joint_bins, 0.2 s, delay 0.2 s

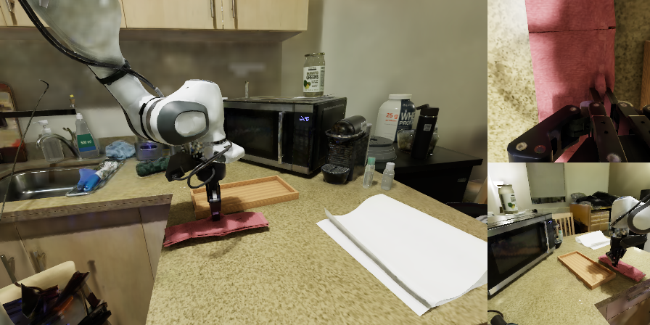R joints -5 2 8 -146 -2 148 35, 458 19 34, 0 -1 -100, 49 87 -1, 9. Camera 165 -434 375, 62 71 -33, 74 -67 -3

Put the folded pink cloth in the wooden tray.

129 124 128 130 129 122 128 0
